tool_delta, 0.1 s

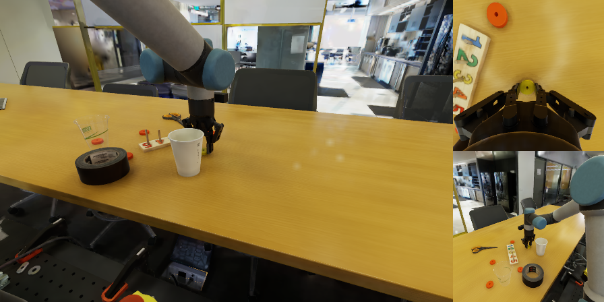R -71 300 634, 0 100 0, 89 0 -46, 34. Camera 324, 0 44 90, 100 0 0

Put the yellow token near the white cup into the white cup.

R500500464500500500466
